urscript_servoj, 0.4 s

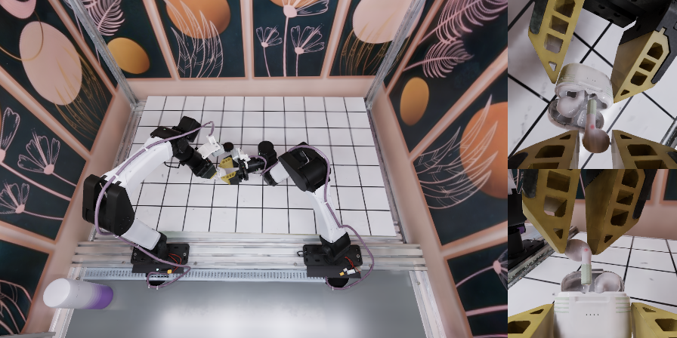R joints 36 130 59 72 -71 1, 280 89 104, -28 96 0, 96 28 -1, 45. L joints -22 88 71 -60 24 25, 261 124 142, 1 -45 -90, -77 -57 27, 15. Camera -186 -53 947, 49 2 -87, 1 -100 -2
servoj([0.6343, 2.2760, 1.0330, 1.2506, -1.2324, 0.0153]) # right
rq_move(133) # right
servoj([-0.3895, 1.5410, 1.2339, -1.0556, 0.4200, 0.4347]) # left
rq_move(213) # left

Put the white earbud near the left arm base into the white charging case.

servoj([0.6343, 2.2759, 1.0330, 1.2506, -1.2324, 0.0163]) # right
rq_move(170) # right
servoj([-0.4037, 1.5597, 1.2098, -1.0301, 0.4171, 0.4094]) # left
rq_move(224) # left
